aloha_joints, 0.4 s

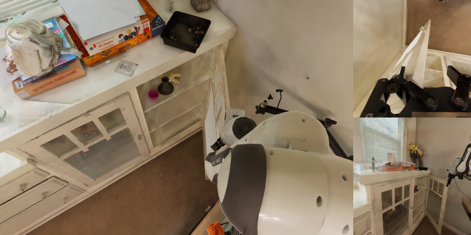R joints -54 12 -7 -155 -27 187 -25, 272 -381 238, 18 -25 -95, 15 96 -22, 87. Camera 176 13 1138, 31 -32 -90, -72 -69 0
[-0.935, 0.211, -0.116, -2.707, -0.467, 3.259, -0.434, 0.98]

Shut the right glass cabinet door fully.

[-0.504, 0.249, -0.299, -2.741, -0.275, 3.380, -0.417, 0.98]
